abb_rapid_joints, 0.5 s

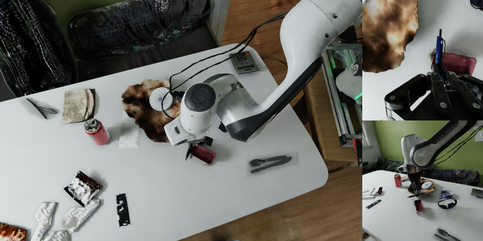R joints 19 48 10 -79 -14 127 -40, 658 309 96, 2 -9 -100, -96 28 -4, 10. Camera 674 623 881, 3 -46 -89, -100 -7 0
MoveAbsJ [18.9,48.4,10.1,-79.3,-14.3,126.9,-40.4], vmax, fine, tool0;
g_MoveTo 9.6;

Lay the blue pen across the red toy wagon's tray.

MoveAbsJ [20.2,45.1,10.0,-84.3,-11.4,125.9,-31.5], vmax, fine, tool0;
g_MoveTo 0.0;
